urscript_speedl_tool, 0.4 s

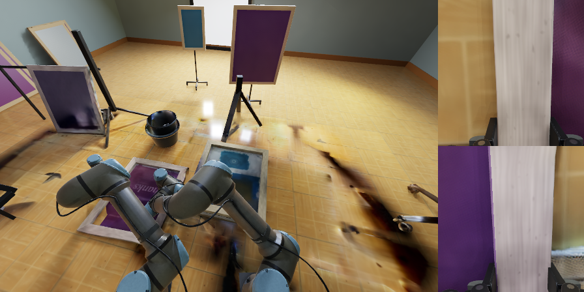R -326 1123 571, 0 100 0, 97 0 -26, 51. L -751 1125 676, 0 100 0, 97 0 -24, 51. Camera 1145, 1 71 70, 100 -2 0

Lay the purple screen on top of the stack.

speedl(in_tool([0.001, -0.001, -0.023, -0.01, 0.00, -0.01]), a=5) # right
rq_move(223) # right
speedl(in_tool([-0.002, 0.001, -0.021, 0.01, 0.00, 0.00]), a=5) # left
rq_move(224) # left
